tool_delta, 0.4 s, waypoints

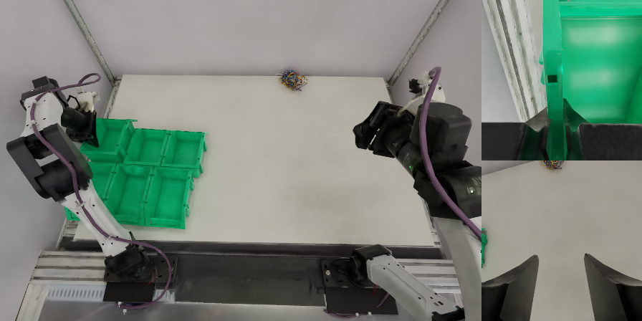R 286 510 366, -4 43 90, 97 23 -7, 56. L -484 765 504, 9 95 31, 99 -7 -8, 7. Camera 851, -1 87 49, 100 1 0

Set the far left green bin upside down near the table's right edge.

R475415510547463533501 L526536408495512504493
